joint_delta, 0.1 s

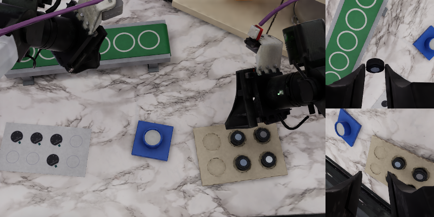R joints 16 93 64 -39 -31 2, 288 -129 105, 16 58 -80, 38 -78 -49, 43. L joints -12 103 84 -41 29 34, 395 154 141, 31 -56 -77, -83 -56 7, 29. Camera 23 18 853, 35 0 -94, 3 -100 1

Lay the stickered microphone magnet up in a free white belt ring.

R563496513472654478501 L521619665315390528471
